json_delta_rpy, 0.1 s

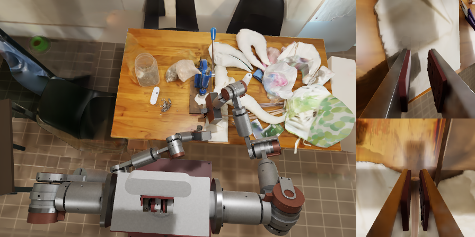R 470 -183 62, -3 20 -98, 98 17 1, 7. L 370 -196 25, 30 -65 -70, -13 -76 64, 15. Camera 28 -49 1312, 31 2 -95, 6 -100 0

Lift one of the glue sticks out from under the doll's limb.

{"right": {"position": {"x": -0.4, "y": 11.4, "z": 6.9}, "rotation": {"roll": 1.3, "pitch": 0.2, "yaw": -0.9}, "grip": 0.00}, "left": {"position": {"x": -0.7, "y": 0.9, "z": -1.8}, "rotation": {"roll": 0.9, "pitch": 0.4, "yaw": -0.1}, "grip": 0.19}}
